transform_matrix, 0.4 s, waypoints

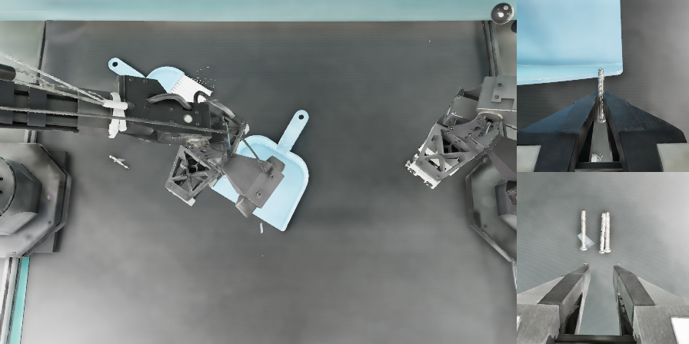R 61 -274 91, -1 -2 -100, -74 67 0, 15. L 42 86 65, 0 0 -100, -82 57 0, 2. Camera -166 -7 806, 27 2 -96, 1 -100 -2
right matrix: -0.669 -0.743 -0.012 0.061 -0.743 0.669 -0.021 -0.274 0.024 -0.005 -1.000 0.091; gripper: 0.015
left matrix: -0.568 -0.823 -0.001 0.042 -0.823 0.568 -0.001 0.086 0.002 0.000 -1.000 0.065; gripper: 0.002

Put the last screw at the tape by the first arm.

right matrix: -0.675 -0.737 -0.005 0.063 -0.737 0.675 -0.002 -0.269 0.005 0.002 -1.000 0.096
left matrix: -0.576 -0.817 -0.002 0.051 -0.817 0.576 0.008 0.158 -0.006 0.006 -1.000 0.062; gripper: 0.000
